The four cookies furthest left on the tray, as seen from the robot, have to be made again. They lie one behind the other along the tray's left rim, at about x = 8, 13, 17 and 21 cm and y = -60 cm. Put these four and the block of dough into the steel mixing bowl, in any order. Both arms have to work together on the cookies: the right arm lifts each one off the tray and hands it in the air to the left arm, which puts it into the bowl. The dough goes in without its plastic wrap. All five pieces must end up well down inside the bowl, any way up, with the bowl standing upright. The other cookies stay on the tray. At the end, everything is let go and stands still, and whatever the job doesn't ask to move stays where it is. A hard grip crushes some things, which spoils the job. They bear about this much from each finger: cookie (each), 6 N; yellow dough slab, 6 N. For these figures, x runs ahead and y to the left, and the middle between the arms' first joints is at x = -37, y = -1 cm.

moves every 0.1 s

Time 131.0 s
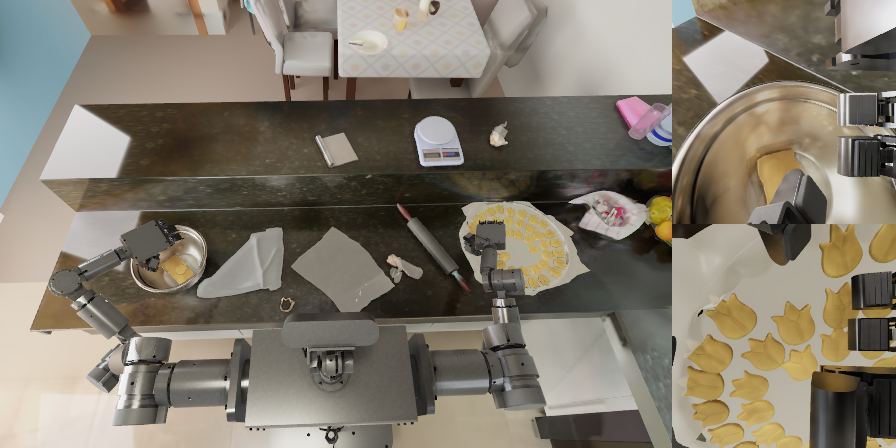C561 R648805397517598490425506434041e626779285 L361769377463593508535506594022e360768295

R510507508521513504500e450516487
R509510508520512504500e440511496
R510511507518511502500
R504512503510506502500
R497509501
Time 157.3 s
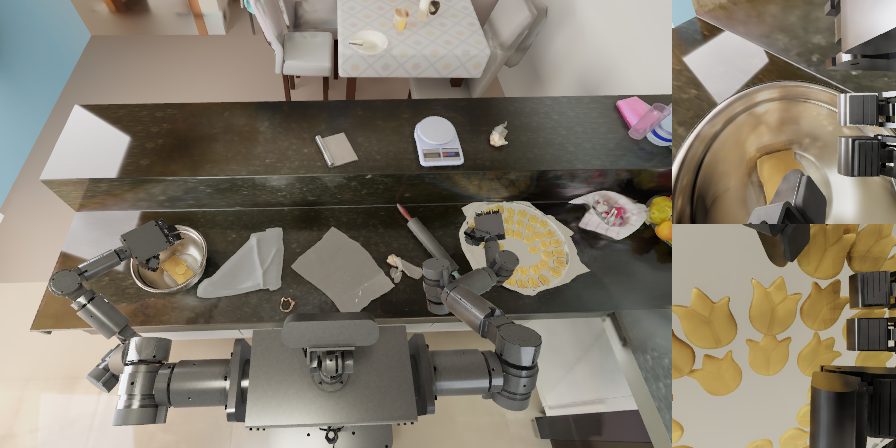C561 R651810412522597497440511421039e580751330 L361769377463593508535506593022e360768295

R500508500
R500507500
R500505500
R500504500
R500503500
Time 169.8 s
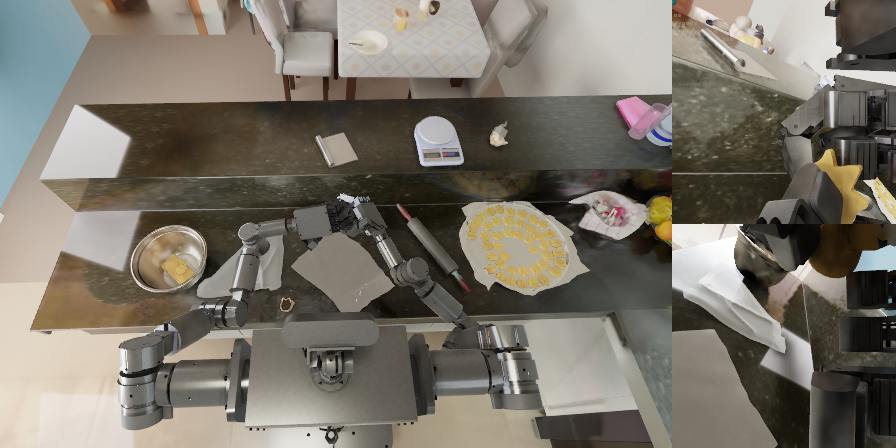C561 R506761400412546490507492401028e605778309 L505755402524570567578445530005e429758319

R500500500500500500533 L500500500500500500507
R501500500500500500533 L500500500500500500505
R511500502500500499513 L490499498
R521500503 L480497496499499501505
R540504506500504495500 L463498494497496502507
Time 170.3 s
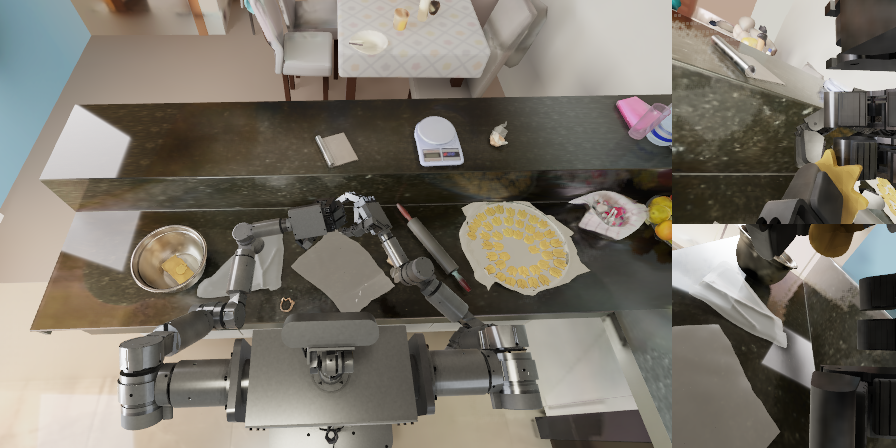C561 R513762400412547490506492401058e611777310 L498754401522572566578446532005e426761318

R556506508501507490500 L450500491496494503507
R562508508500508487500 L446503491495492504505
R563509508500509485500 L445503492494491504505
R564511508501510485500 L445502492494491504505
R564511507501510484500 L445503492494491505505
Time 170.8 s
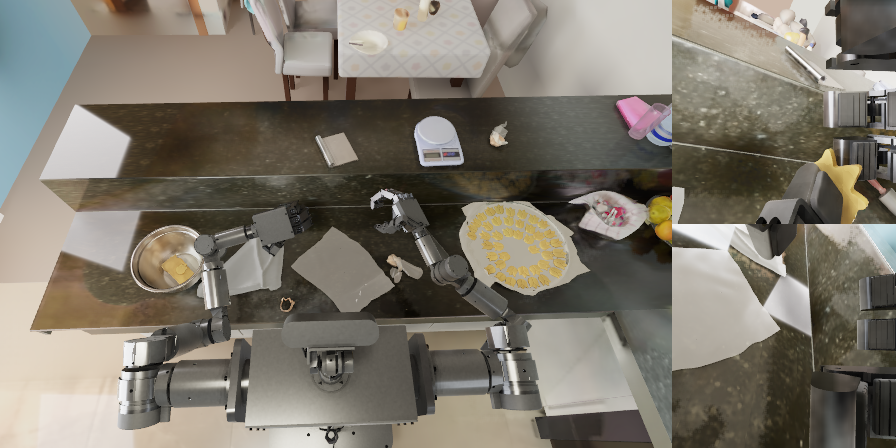C561 R546766406427568506488496401059e638767310 L469754396507580559575456550005e414771310

R563511507500511483500 L445504492493491505506
R563511507500511483500 L446504492493490504505
R564511507500511483500 L446503492493490504505e480506496
R564512506499512483500e525478490 L445503492493491505507e479503499
R563512505497512483500 L445503493493490505505
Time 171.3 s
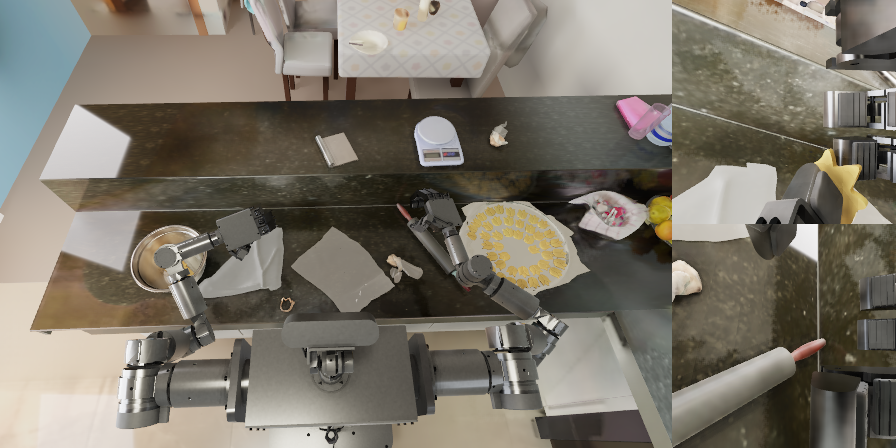C561 R581772411456588519466503406059e655754307 L439756390491588547567471569005e401775307

R562513505496513484500 L445504492493490505505
R562514504494515484500 L445504492493491505507
R561515503491515484500 L445503493493490505506
R558514502489516486500 L445503493493490505505
R554514501488517487500 L445504492493491505507
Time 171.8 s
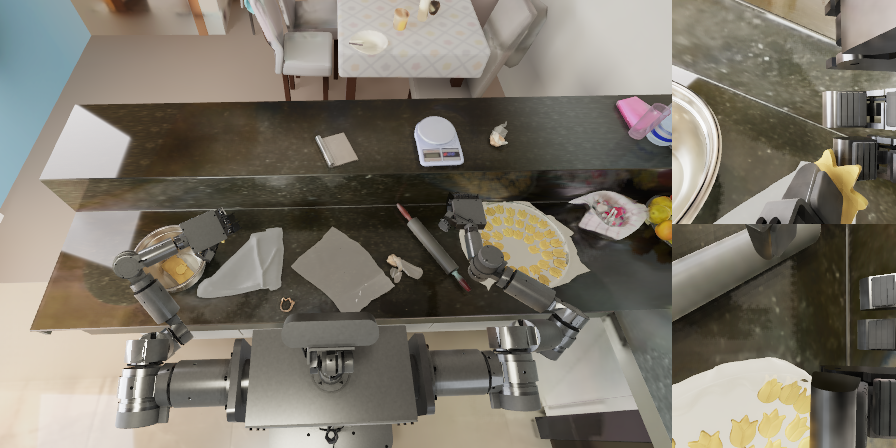C561 R614781413490599512442504419059e661742310 L409757385476592530554487583004e385774307

R547515499486518489500 L445505492493491504507
R542514499485518491500 L445505492493491504506
R537514498484518493500 L445506493493491505505
R536515498484518493500 L446507493493491505506
R533518498485517493500e476511521 L446510493494492504505e478491497
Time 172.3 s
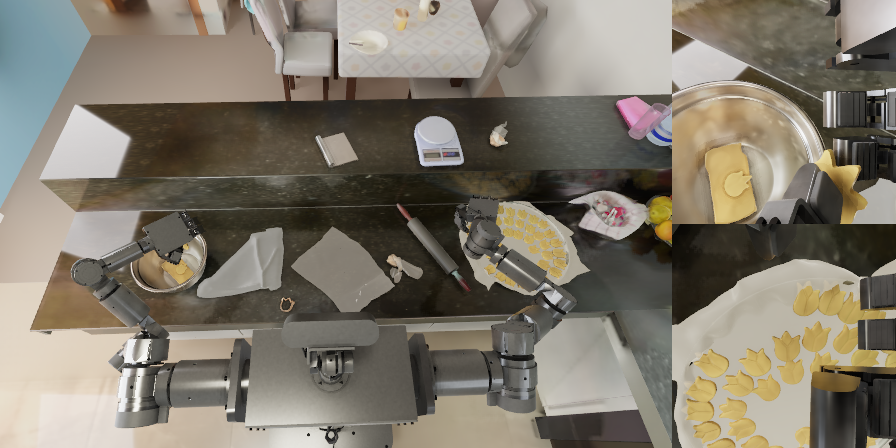C561 R637789413508598483418497444059e654740321 L379761380466593513540502592005e370769304

R534522498485517493500e472517519 L446512494495494503500e479492495
R521529499490512497500 L456516496497496501507
R510533499495507499500 L465518498499499500507
R505525499497503499500 L478514499499500500505
R501515500e488519495 L487509499499500500505
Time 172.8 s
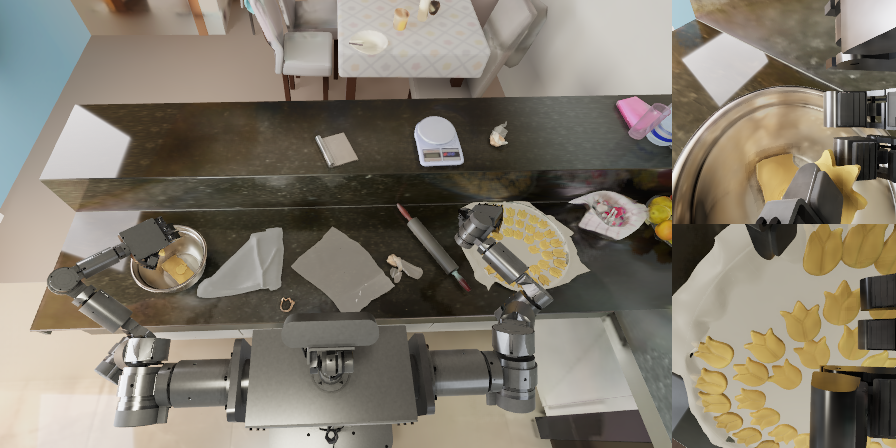C561 R646803413510594468409496458059e644747326 L360768378463593508535506593005e363767301

R500507500e491516494 L494504500500500500505
hold
L500500500500500500506
L500501500500500500507
L500501500500500500505
L500500500500500500505
L500500500499500500506
R500501500 L499510501500500500505
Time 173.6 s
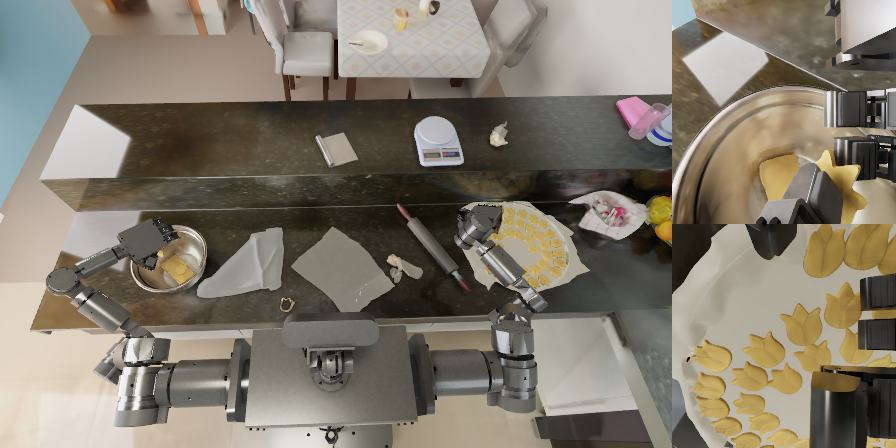C561 R646805413510594467409495458059e642751325 L359769378463593508535506593005e362767300

R500502500 L498521502
R499503500 L497534502499500499505
R499504500e492512496 L496542503499500500506
R499504500e491513495 L496545503499500500507
R498504500 L496545503499500499507
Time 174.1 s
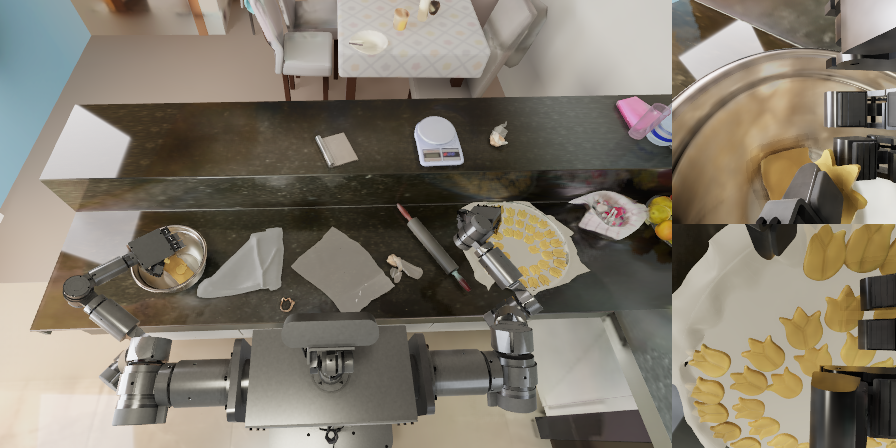C561 R646806413510594468409495458059e640754323 L356789380463592509536506593005e366772295

R498503500 L497540502499499499505
R499504499 L497535502499499500505
R500504500 L498523502500500500506
R500503500e493509497 L500513501500500499505
Re493509496 L500506500499500499505
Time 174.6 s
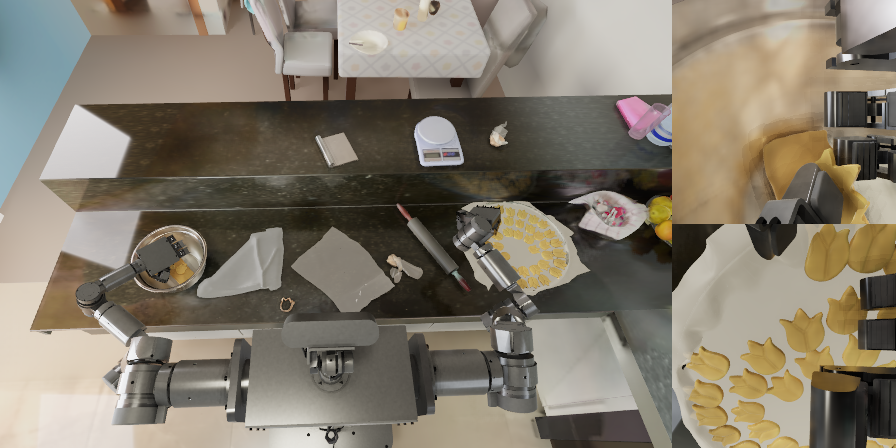C561 R646807413510594468409495458059e638756323 L355803381463593508535506593005e369774293

R498502500
L500500500500500500505
L500501500500500500506
L500501500500500500507
L500500500500500500507
L500500500500500500506
R501502499 L500500500500500500522
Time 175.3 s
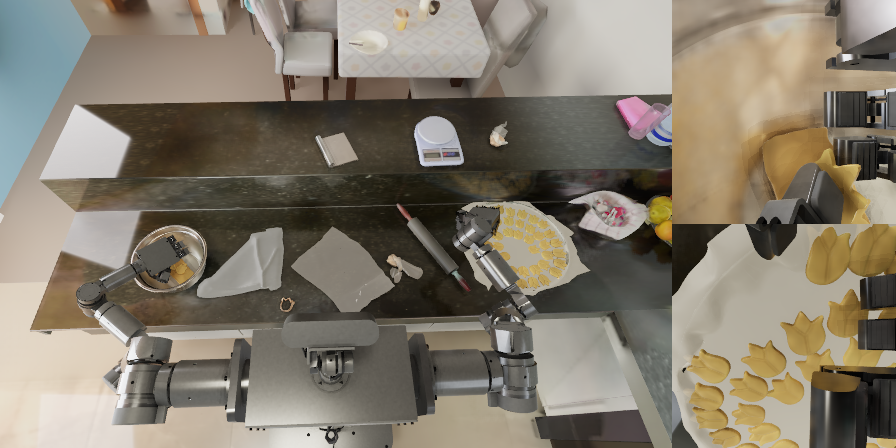C561 R645808413510594468409495458059e638757322 L355803381464593508535506593010e369774293

R501503498500501501500 L500499500500500500522
R500504498 L500494500500500500508
R500504499 L500489500
R500504500e495508496 L501487500
R500504500e494508496 L501486500
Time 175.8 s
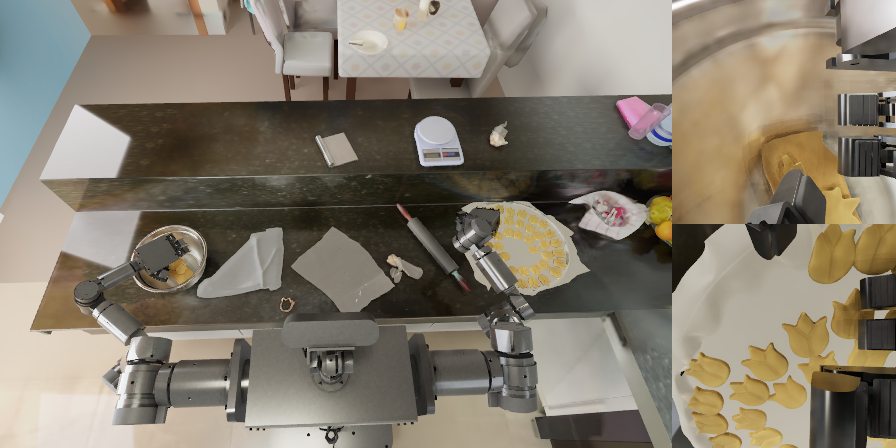C561 R645809412509594468409495459059e637758321 L356799380464593507535507593022e368774294

R499504500 L500485501
L500485501
R499500501501500501500 L501485500
R497500502502500503500 L501486500
R496500502 L500486500
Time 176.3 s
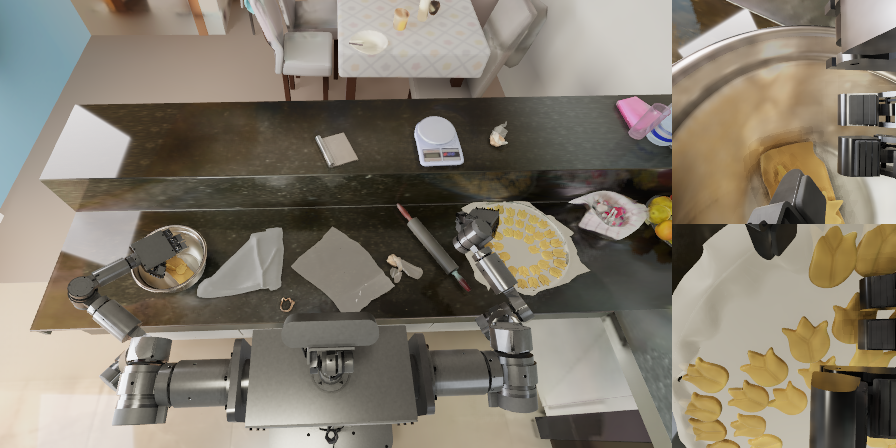C561 R645810413507595469409494459059e636759321 L356792380464593507535507593022e366772295

R496499501e494506498 L500485500
R496499501e493506498 L501485500
R495500502 L501485500
R498499502 L500485500
R499498501 L500485500
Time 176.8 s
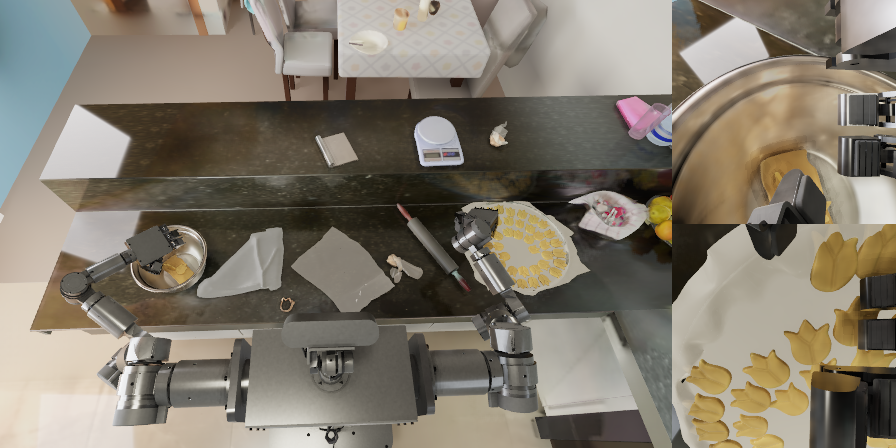C561 R644810413508595468409494459059e634761320 L356783380464593507535507593022e365770297

R498498500 L501485500
L501486500
R499498500 L501486500
R499497501e496504498 L500485501
R499497501e495505497 L500485501
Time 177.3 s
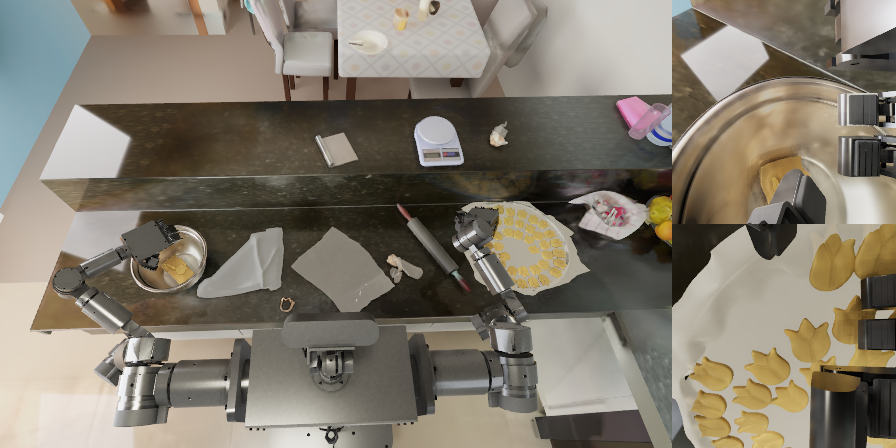C561 R644808413508594468409494459060e633761320 L357776381464593507535507593022e363768300

R499497500 L501485500
R499497500 L501486500
R498497501 L500487500e493494500
R499498500 L500493500e494497498
hold
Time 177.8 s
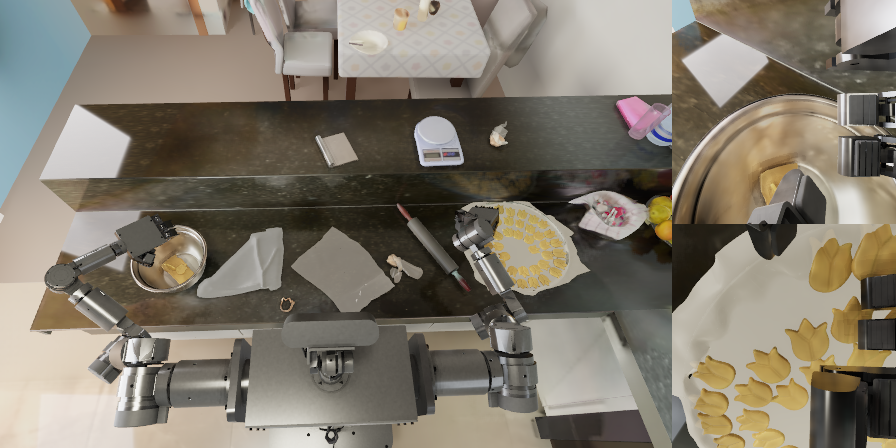C561 R643807413507595468409493459060e633762320 L356769381463593508535506593022e360765301

hold
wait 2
R499498501
R499495501
R500495501500498500500
R501497502500496500500
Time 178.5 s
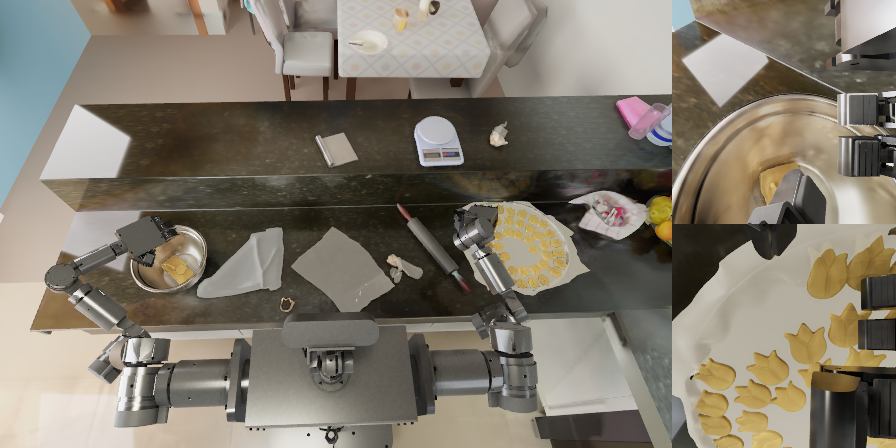C561 R642806414507595469410492457060e634761320 L357769381463593508535506593022e360765301

R502498501500494500500
R503498501500493500500e507503490
R505499502500492500500e507504489
R504501503500491501500
R504501502500491501500
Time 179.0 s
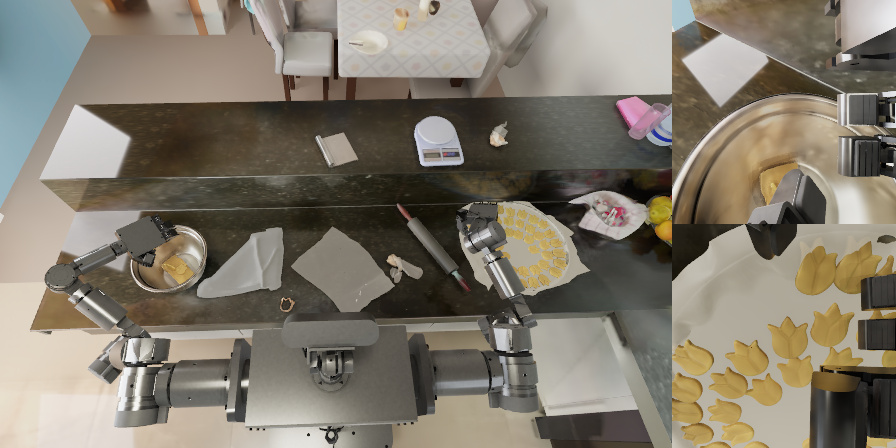C561 R644805415511595471418492444060e639761316 L357769381463593508535506593022e360765301

R505500502500491500500
R505500502500491500500
R504501503500492500500e509498492
R504502502500493500500e508498493
R503503502500493500500
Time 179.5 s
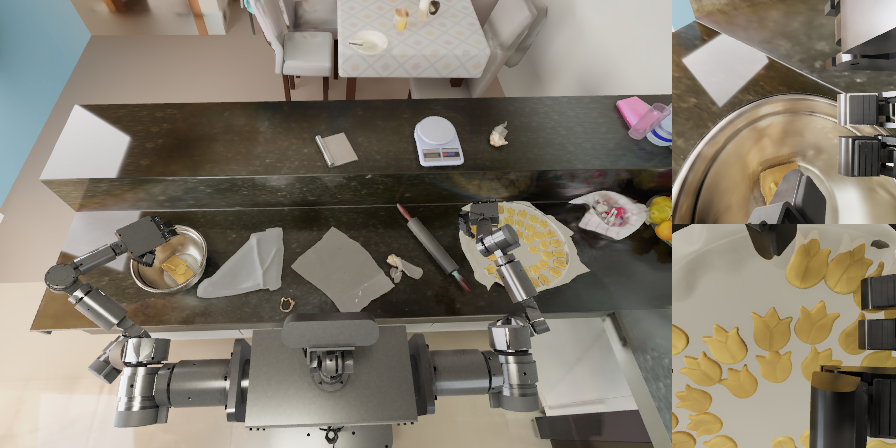C561 R646805417515595474428492431060e645758313 L357769381463593508535506593023e360765301

R504504502500495500500
R504504501500497500500
R504504500
R505503500
R506502500
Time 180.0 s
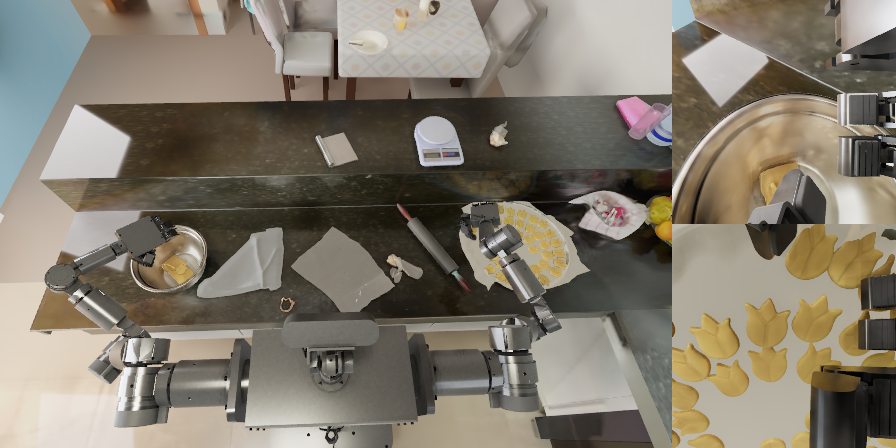C561 R648808417516595473431492428060e650754312 L357769381463593508535506593023e360765301

R507502500
R507501500
R506500500
R504500499
hold
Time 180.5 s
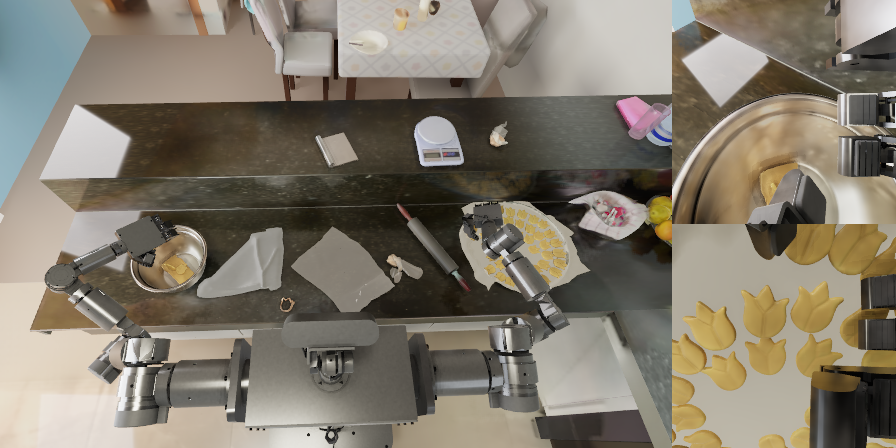C561 R650808417517595473431492428060e653750313 L357769381463593508535506593023e360765301

hold
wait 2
R498498499500505500500
R495497497500510499500
R492497496500513498500
R491497495500515498500
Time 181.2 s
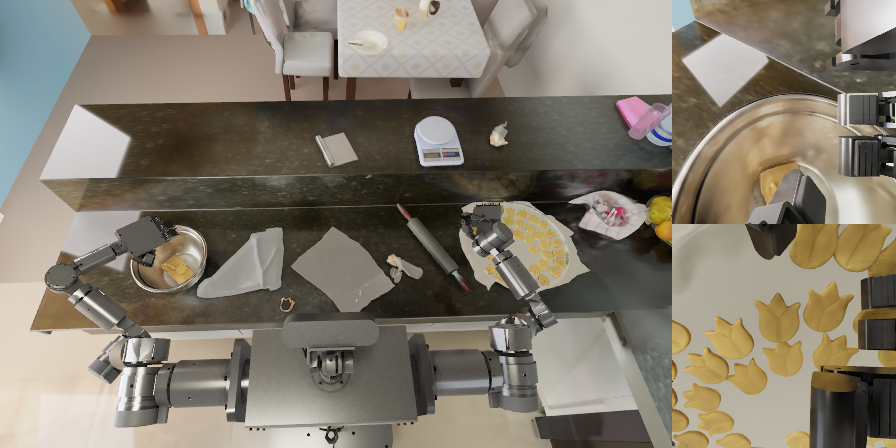C561 R649807415514594470420494441060e646755316 L357769381463593508535506593023e360765301

R491498495501516498500
R490500494501516498500
R490501495500516498500
R490503495500516499500e465510515
R493503496500512499500e472508510
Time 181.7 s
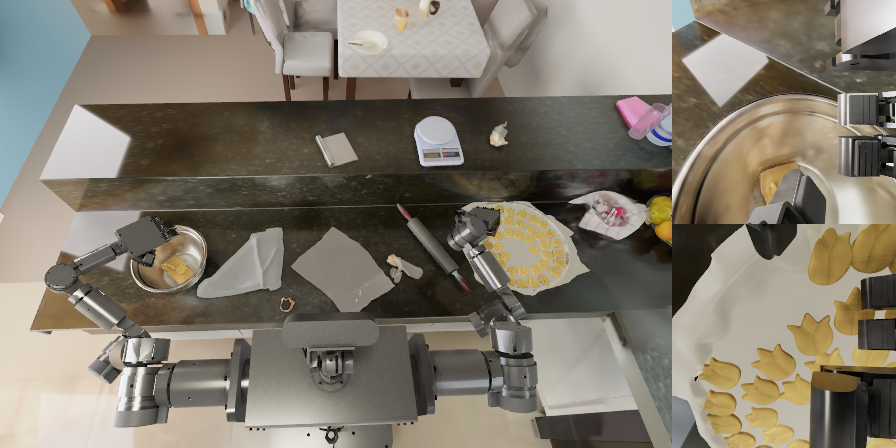C561 R644808412508594468406497467060e631760323 L357769381463593508535506593023e360765301

R494503497500508499500
R497501499500504499500
hold
hold
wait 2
R500503501501500501500
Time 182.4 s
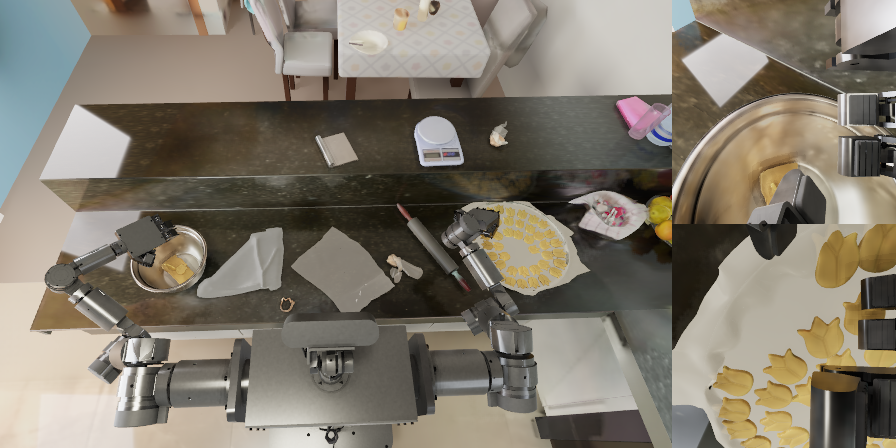C561 R643808411507595468404497472060e627761325 L357769381463593508535506593023e360765301

R499505502
R499504501
R500504500
R500503500
hold
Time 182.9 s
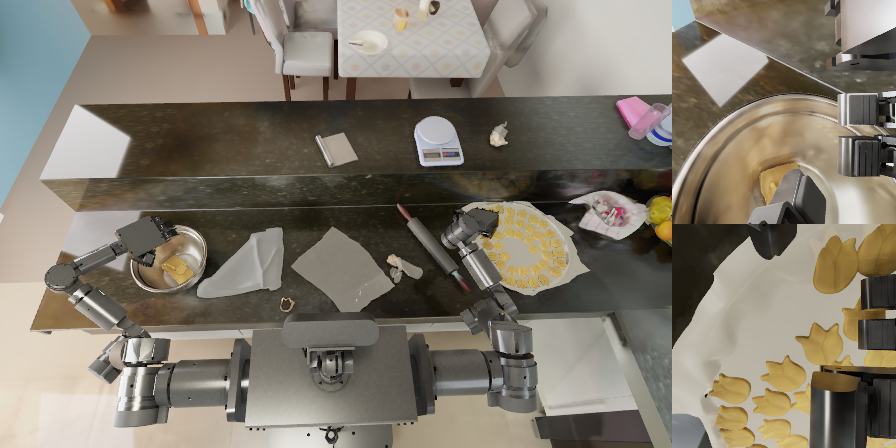C561 R643810412506595469404497472060e626761325 L357769381463593508535506593023e360765301

R499501501501500502500
R498500502502500503500
R497499502
R496499502501500501500
R496499503
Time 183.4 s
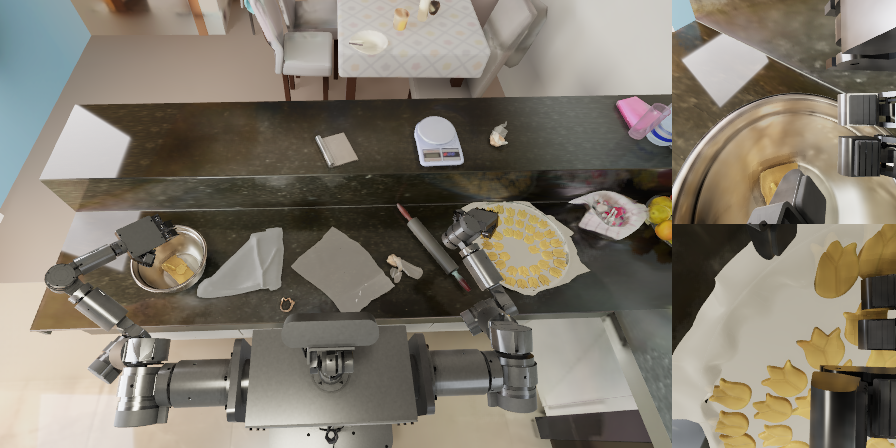C561 R642810412504595470404495472060e626762324 L357769381463593508535506593023e360765301

R495499503
R497498502
R498499501
R498499501
R499498501
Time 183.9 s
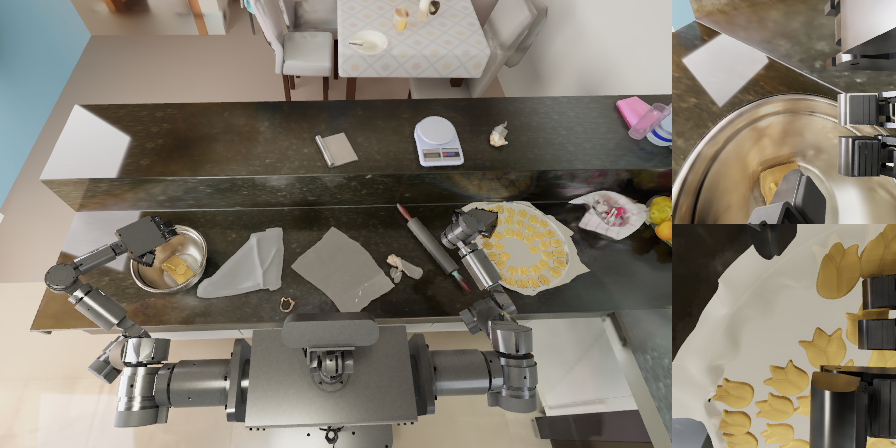C561 R642810412504595469404496473060e626761325 L357769381463593508535506593023e360765301

R499497501
R498497502
R499497502
R499497501
R498496501
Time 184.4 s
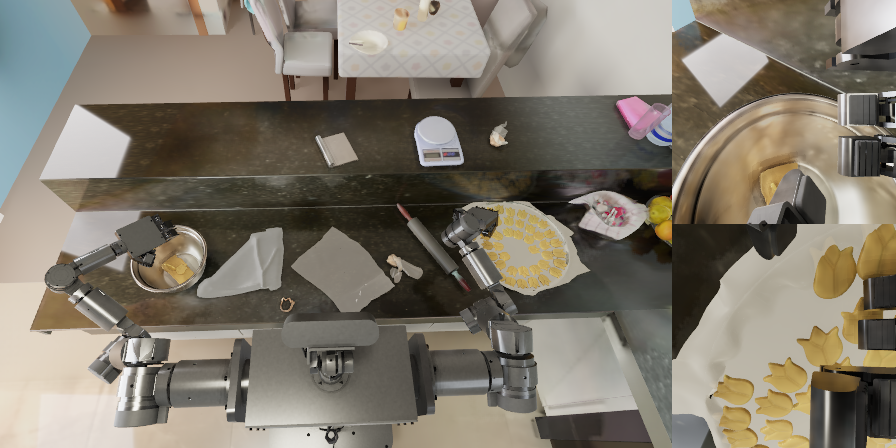C561 R642808413504595469404495473061e626761325 L357769381463593508535506593023e360765301

R498496501
R499498501
hold
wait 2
R499500500503500503500
R499500499505500506500
